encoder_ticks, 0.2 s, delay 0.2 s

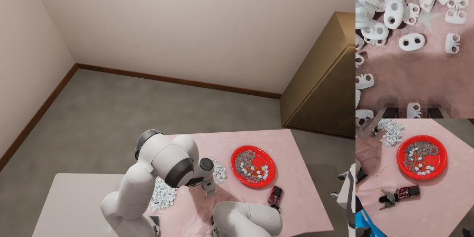R joints -7 -44 -62 -133 -20 102 -56, 113 -625 370, 21 24 -95, 74 -67 0, 78. L joints -44 28 -5 -147 24 175 41, 243 -108 9, -1 -1 -100, -93 -37 1, 26. Camera -107 20 1199, 57 1 -82, -1 -100 -2
1966,1545,1343,531,1815,3205,1407,78,1550,2366,1990,371,2323,4038,2514,26

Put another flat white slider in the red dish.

1966,1545,1343,531,1815,3205,1407,78,1549,2365,1990,370,2324,4038,2512,17
